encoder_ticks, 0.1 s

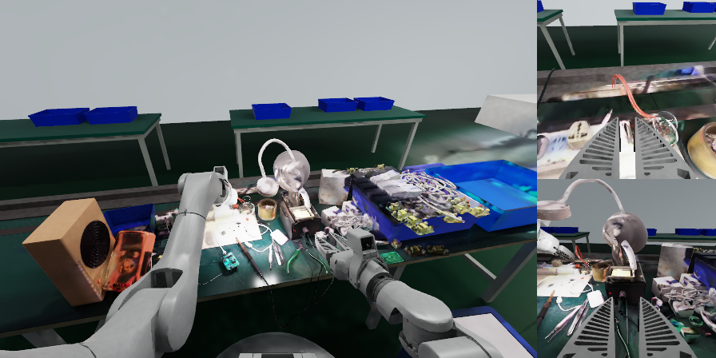R joints -104 -7 -2 -139 2 -34 9, 369 -150 116, 91 24 -34, 25 -97 0, 39. L joints 42 -6 0 -85 -3 63 11, 629 194 82, 76 4 -64, 7 -100 2, 22. Base. Camera -120 24 614, 86 0 -50, 0 -100 0
867,1964,2029,468,2070,1657,2153,39,2527,1977,2052,1078,2017,2765,2169,22,0,0,2048

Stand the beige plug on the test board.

867,1964,2029,468,2070,1657,2153,39,2553,1955,2029,1029,2026,2772,2210,39,0,0,2048
